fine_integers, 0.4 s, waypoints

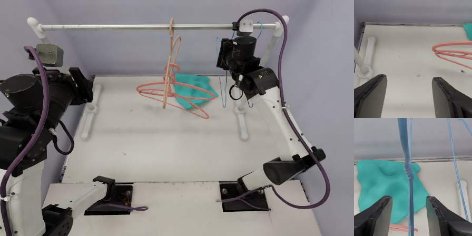R 434 -196 423, 97 -5 -24, -5 -100 0, 34. L 251 291 473, 98 1 -19, 1 -100 0, 44. Camera -105 14 851, 52 -2 -86, -2 -100 2
43440,-19584,42264,24510,-657,19153,3405,25065,29145,47323,-24180,-39,-19964,4427

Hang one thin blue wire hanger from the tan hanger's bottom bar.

43962,-19678,42414,24283,-561,19341,3305,25072,29143,47320,-24193,-13,-19939,4354
